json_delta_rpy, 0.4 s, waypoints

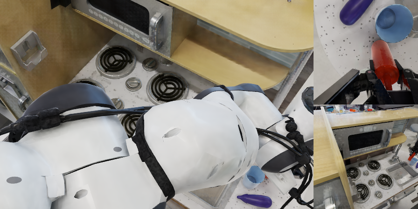R 663 -368 67, 6 -2 -100, 33 94 0, 33. Camera 222 -305 911, 41 30 -86, 59 -81 0

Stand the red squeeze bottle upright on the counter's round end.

{"arm": {"position": {"x": 7.3, "y": 1.3, "z": -6.7}, "rotation": {"roll": 0.2, "pitch": 0.0, "yaw": 1.5}, "grip": 0.00}}
